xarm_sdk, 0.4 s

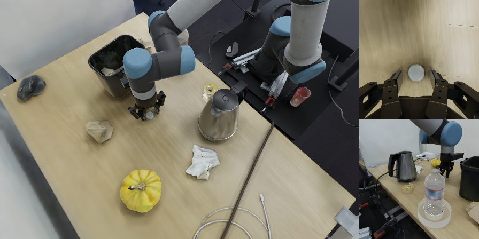R 587 -126 25, 0 0 -100, -99 17 0, 46. Camera 776 251 780, -30 -34 -89, -74 67 0
arm.set_servo_cartesian([587.0, -126.3, 24.8, 179.9, 0.2, -99.6])
arm.set_gripper_position(459)

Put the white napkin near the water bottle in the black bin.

arm.set_servo_cartesian([587.3, -125.8, 62.1, 179.8, 0.2, -102.5])
arm.set_gripper_position(850)
